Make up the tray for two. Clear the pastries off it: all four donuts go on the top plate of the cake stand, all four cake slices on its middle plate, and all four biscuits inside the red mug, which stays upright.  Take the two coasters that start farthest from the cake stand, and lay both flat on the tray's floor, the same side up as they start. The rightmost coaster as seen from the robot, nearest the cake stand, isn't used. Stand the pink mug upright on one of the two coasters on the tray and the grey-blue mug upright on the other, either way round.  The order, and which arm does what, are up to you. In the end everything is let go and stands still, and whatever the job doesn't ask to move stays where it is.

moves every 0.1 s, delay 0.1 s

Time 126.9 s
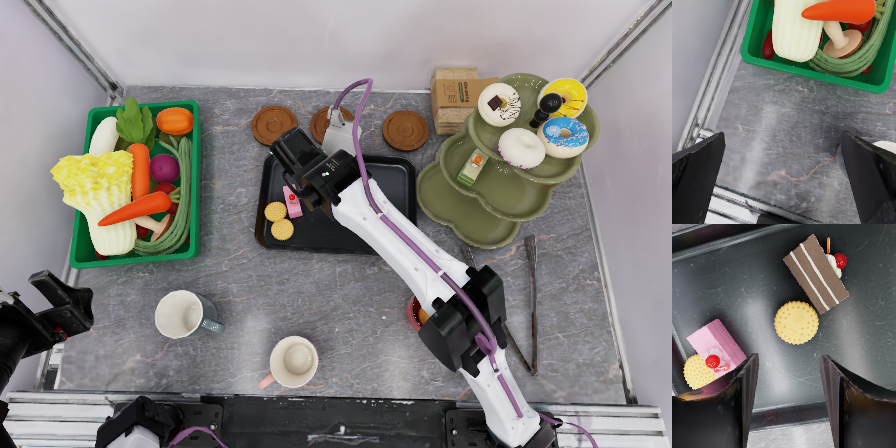C572 R498675323514584552596501473051 L396640262472559576594500535092

R503490502503502498500
R501492502
R500492501
R500496501
hold
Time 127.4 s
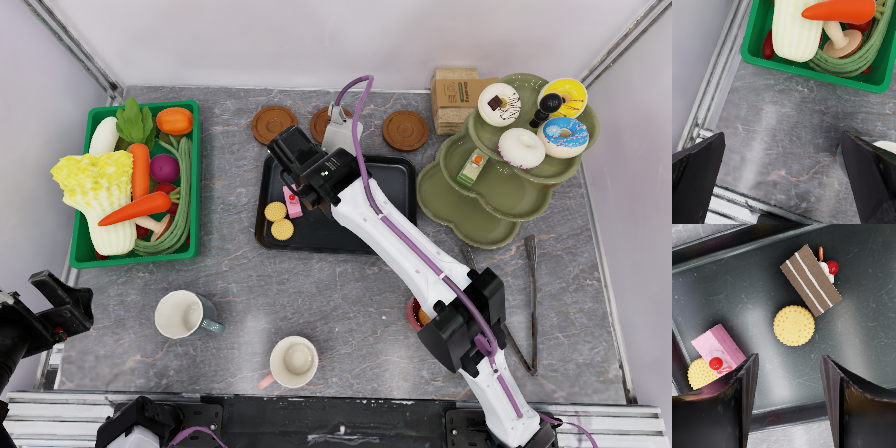C572 R499672324517582555596500471051 L396640262472559576594500535092

R500502499
R500502499
R500502499
R500502500
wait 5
R500512501500503500521
R501522504500507500521
R501532506500508500516
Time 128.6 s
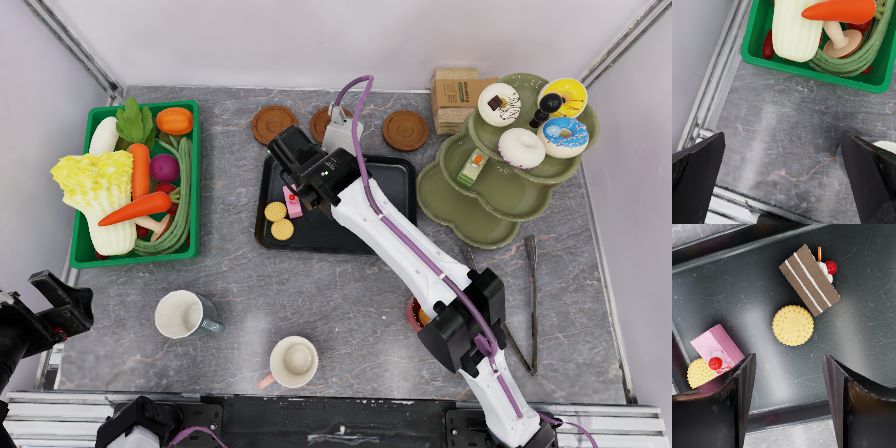C572 R499672323517582554595500470070 L396640262472559576594500535092

R502540508500507500500
R503541509500505500500
R503537511501503500500
R501528512502502501500
R501523512503502501500
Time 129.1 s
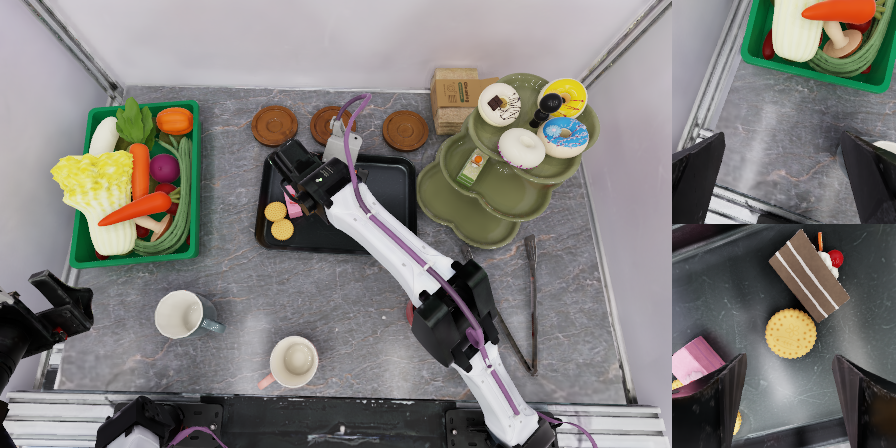C572 R499684324520583552594499466071 L396640262472559576594500535092

R503518511502502501500
R504516510
R504513509
R504512507
R504511505
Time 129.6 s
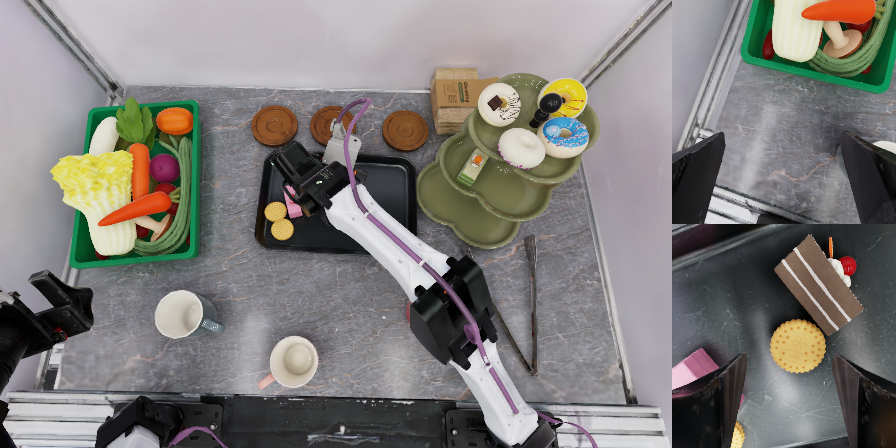C572 R498686325519583553594501465071 L396640262472559576594500535092

R504511504
R505510503
R504507503
R502502502
R500498502
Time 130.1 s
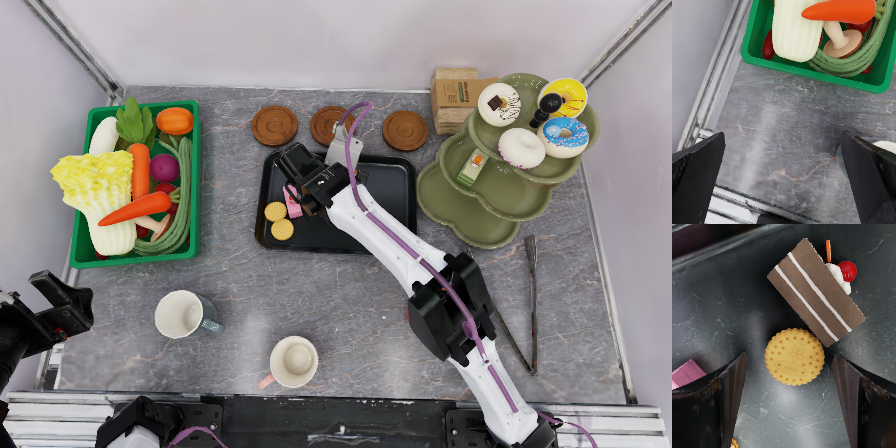C572 R499690326520583552593500465071 L396640262472559576594500535092

R499497501
R499497500
R499497500
R499497500
R499497500
R499498500
R499498500
R499498500
R499498500500500500464
R499498500500500500464
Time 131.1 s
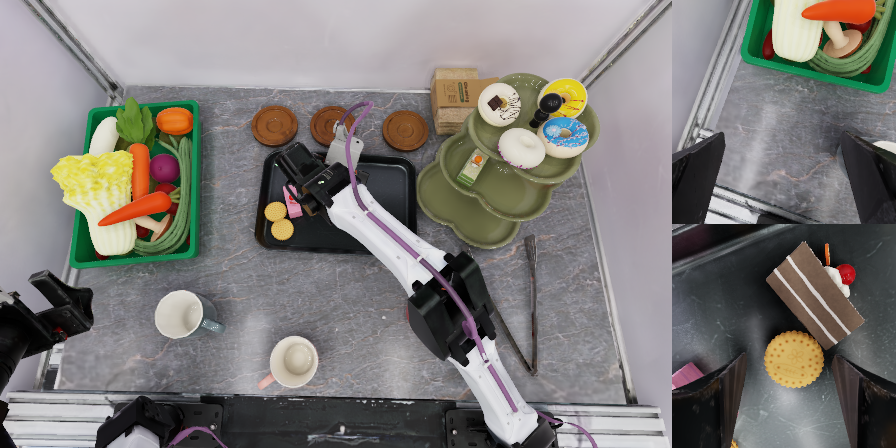C572 R500690326520583553593500464063 L396640262472559576594500535092

R499498500500500500473
R499498500500500500490
R500499500500500500490
R501500499500500499490
R502501499
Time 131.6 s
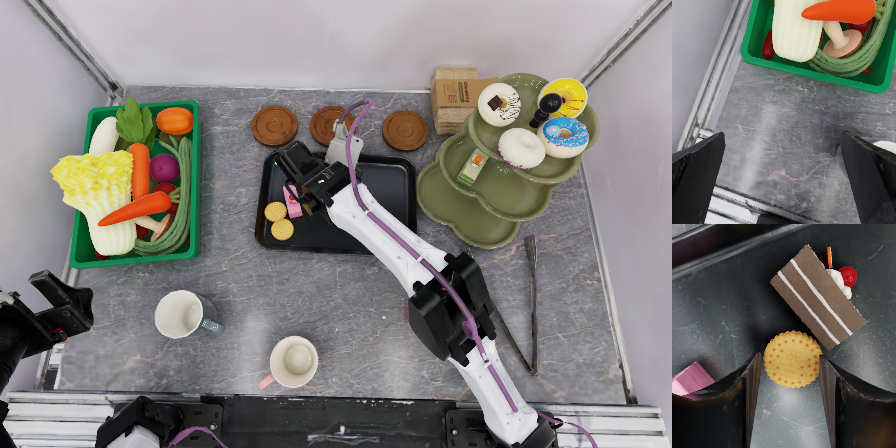C572 R499689327520582553593501464046 L396640262472559576594500535092

R501501499
R501501499
hold
hold
hold
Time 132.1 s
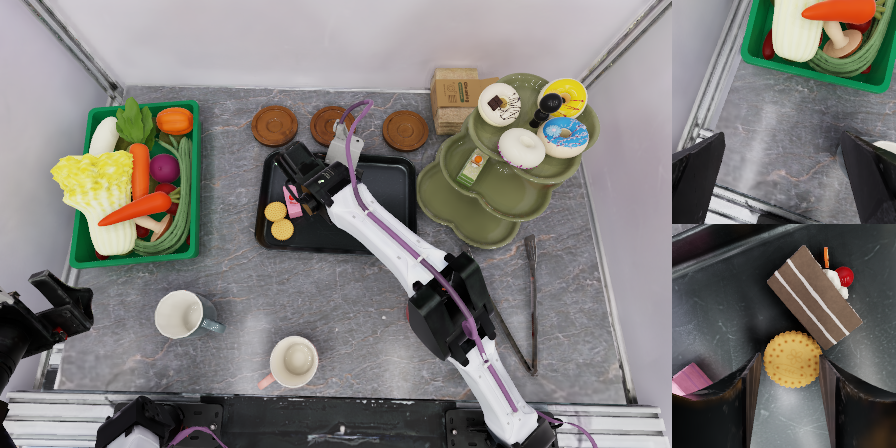C572 R500689327521582553593500464046 L396640262472559576594500535092

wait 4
R497486498
R495472496
R495454491499498500490
R496444483498497500490
R511447465493490498490
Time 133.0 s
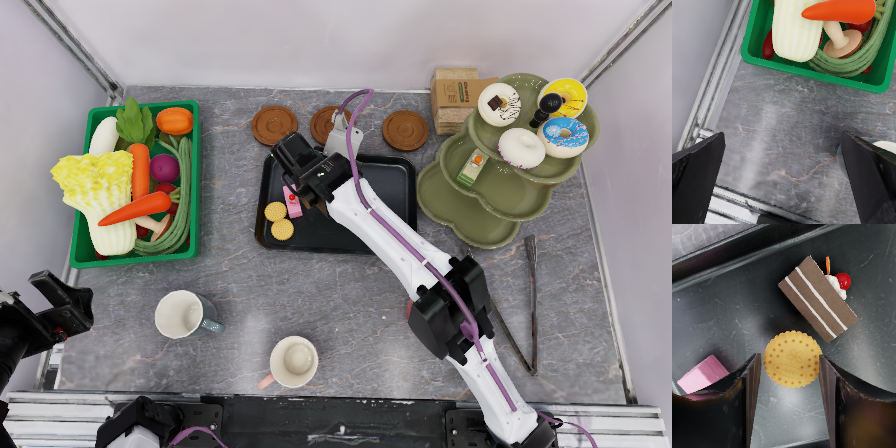C572 R498678328519581555594502465046 L396640262472559576594500535092

R526451451489483497490
R540452439486476496490
R542442439487471501490
R541444441488468504490
R543456442487467505490
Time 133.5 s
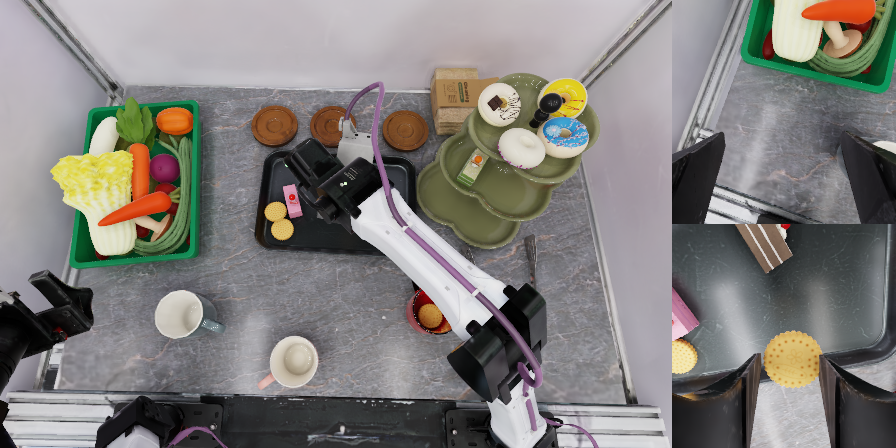C572 R511664307515588545599490488046 L396640262472559576594500535092

R543473440486465504490
R542484438484463503490
R542493435483462503490
R542497434483462503490
R544504432483462503490
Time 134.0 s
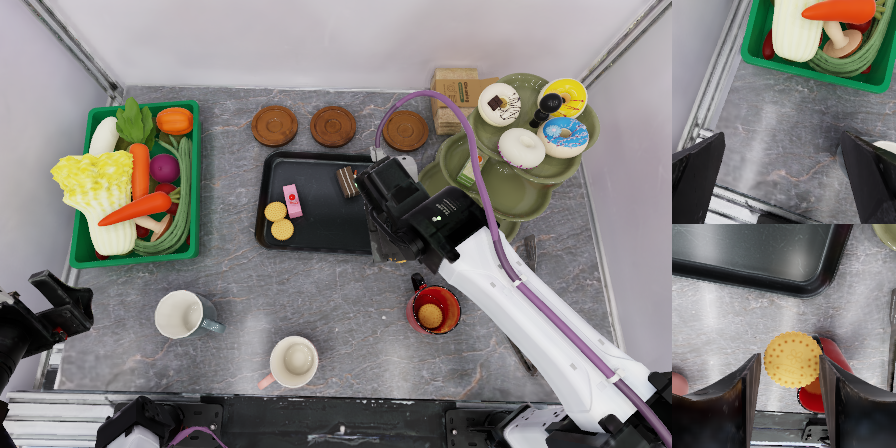C572 R528657288503595532597489522046 L396640262472559576594500535092

R544509432483463503490
R536510441485468503490
R528510450487472503490
R513507467491480504490
R505505478493487505490
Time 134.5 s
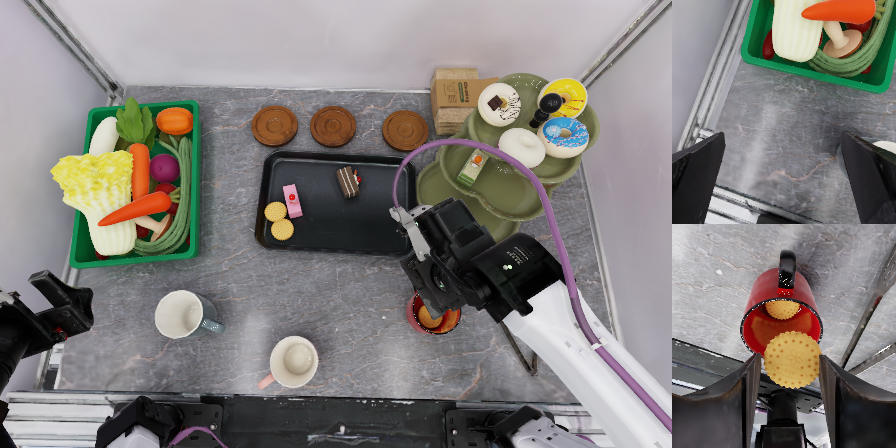C572 R545660267496599515582494557046 L396640262472559576594500535092

R499503486495492505490
R498502488496495505490
R498502488496497505490
R498502488497498504490
R498502490497499504490
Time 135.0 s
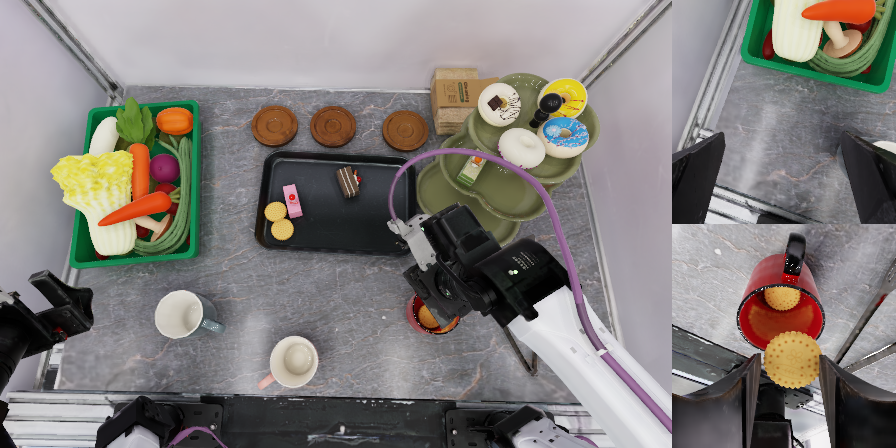C572 R545661266494599512579497562046 L396640262472559576594500535092

R498500493498499503490
R498499497
hold
hold
hold
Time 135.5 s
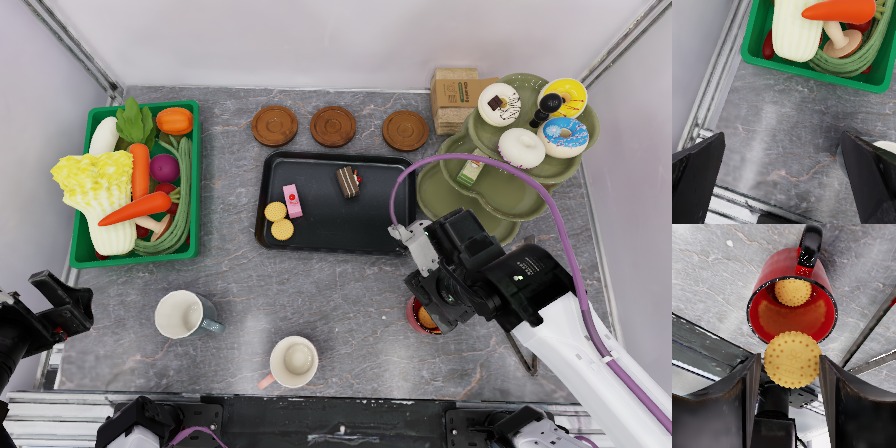C572 R544661264491599510578501563046 L396640262472559576594500535092

hold
R501511501
R501521501
R500531502501501499490
R498533506503501500490
R495529511505501501490
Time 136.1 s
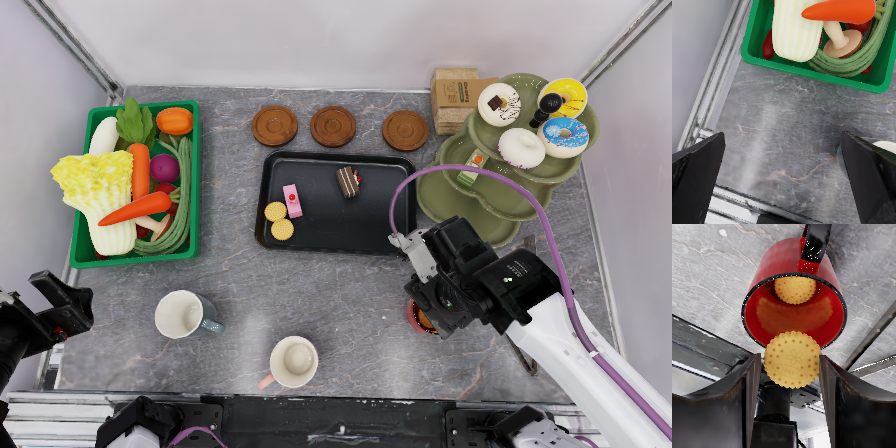C572 R546668261493600506578502562046 L396640262472559576594500535092

R493525513506501502490
R493522513505501502490
R494522512505501501490
R495516511504501501490
R496512509
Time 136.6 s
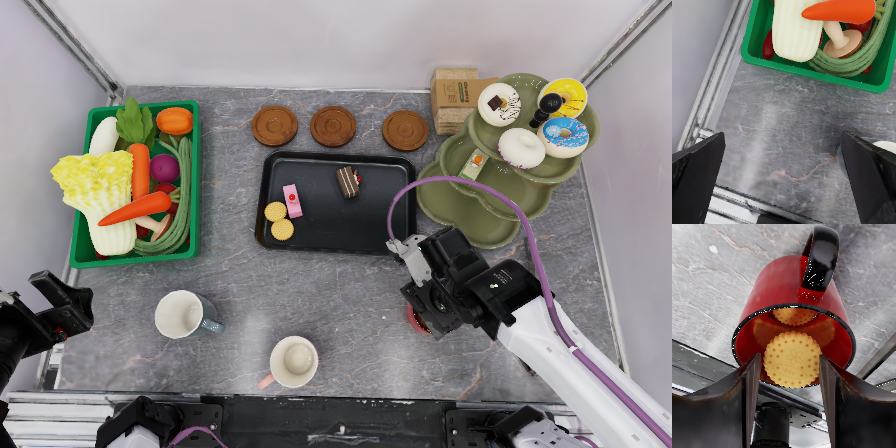C572 R546676261491599509578501562046 L396640262472559576594500535092

R495507510
R496505509
R497505507
R498505505
R499503504
